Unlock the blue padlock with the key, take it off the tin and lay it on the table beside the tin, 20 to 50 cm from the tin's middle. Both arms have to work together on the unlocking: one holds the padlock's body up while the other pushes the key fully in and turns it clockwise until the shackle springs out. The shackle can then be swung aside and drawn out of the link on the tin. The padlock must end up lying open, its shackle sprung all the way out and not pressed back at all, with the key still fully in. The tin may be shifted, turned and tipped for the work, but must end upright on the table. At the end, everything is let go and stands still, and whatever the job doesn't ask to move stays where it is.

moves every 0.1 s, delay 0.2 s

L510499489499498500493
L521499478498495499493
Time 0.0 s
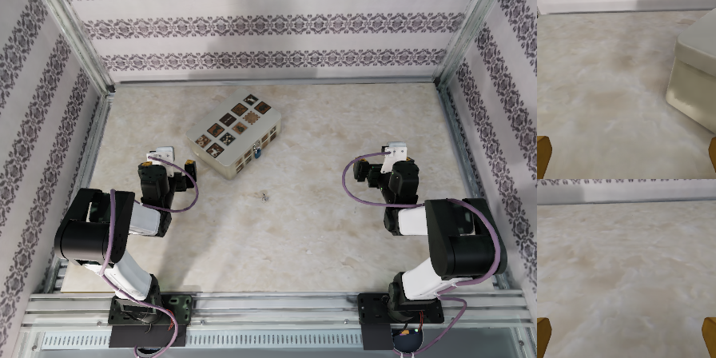C562 R573722382496538592600502503093 L430724386491537593600506507093

L529497469498493499495
L517493477500492498500
L510493479500488498491
L511497476499486498492
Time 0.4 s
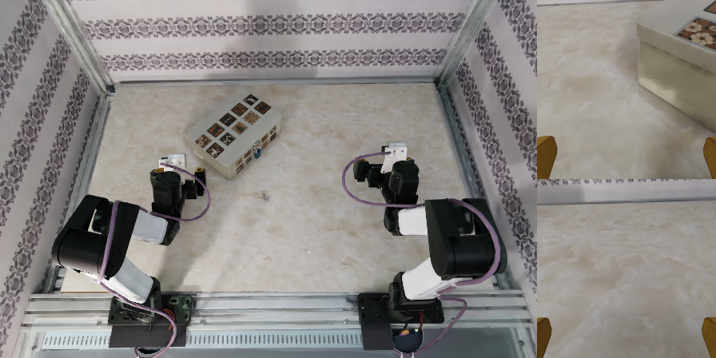C562 R573722382496538592600502503093 L439725379493539592600506505087

L521497470498486498500
L512497476499488499500
L508498478498485499491
L511497479498483499491
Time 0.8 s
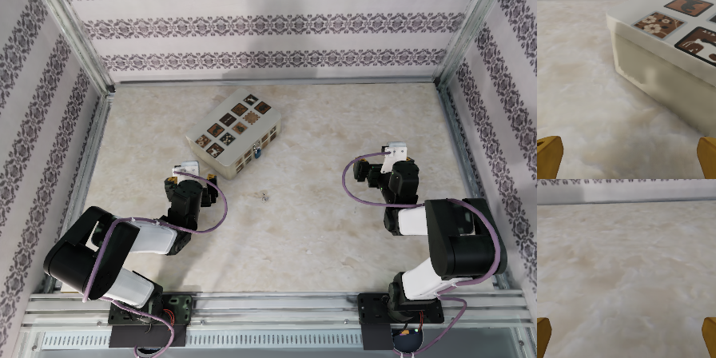C562 R573722382496538592600502503093 L449724372490540591599505509079

L524493477499484498494
L515490485501486498500
L511494486500484499490
L513499484498482501490
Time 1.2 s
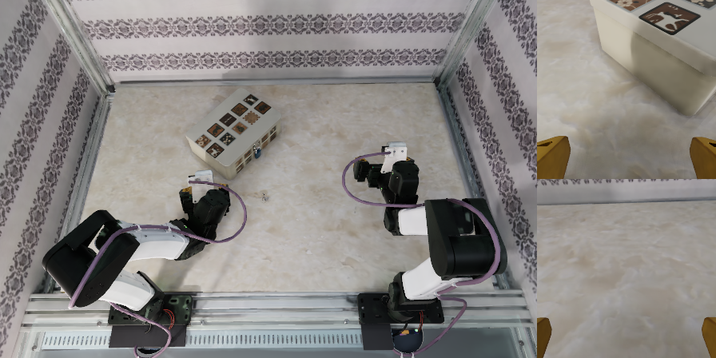C562 R573722382496538592600502503093 L458724365485544589599504515070

L525500482498483501494
L516499485499486502500
L509500486499484503489
L511501487498484504489
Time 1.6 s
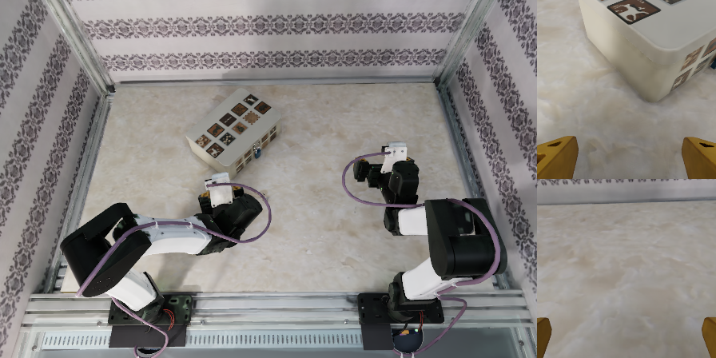C562 R573722382496538592600502503093 L469724362478547586597500524061

L525500488498484504494
L515498489499488504500
L510499492499487505489
L510499494499486507489
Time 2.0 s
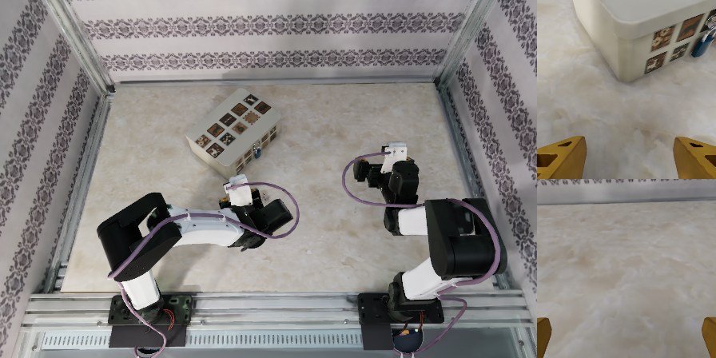C562 R573722382496538592600502503093 L480725360471551581594498535050

L522500498499487506494
L516498495499490506500
L507498496499493508500
L502498498498494509500
